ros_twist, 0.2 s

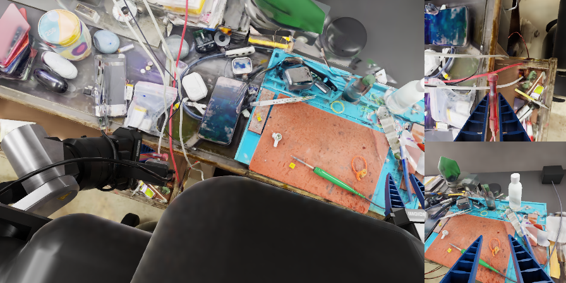R 272 -284 170, 80 29 -53, 26 -96 -14, 40. L 192 182 35, 32 -37 -87, -95 -13 -30, 13. Camera 130 21 834, 16 5 -99, 30 -95 0

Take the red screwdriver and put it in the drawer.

right_twist: {linear: {x: 0.001, y: 0.003, z: 0.000}, angular: {x: 0.01, y: 0.00, z: 0.00}}
right_gripper: {position: 0.040}
left_twist: {linear: {x: 0.004, y: -0.048, z: -0.260}, angular: {x: 0.43, y: -0.23, z: -0.39}}
left_gripper: {position: 0.000}
